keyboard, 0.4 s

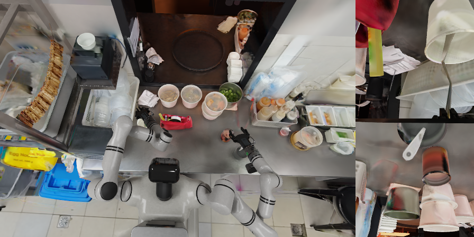R 342 985 359, -20 50 85, -96 7 -26, 62. L -213 1012 504, -52 45 73, -81 1 -58, 8. Camera 1185, 2 92 40, 100 -2 0

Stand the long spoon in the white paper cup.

L> f12 s2 x8
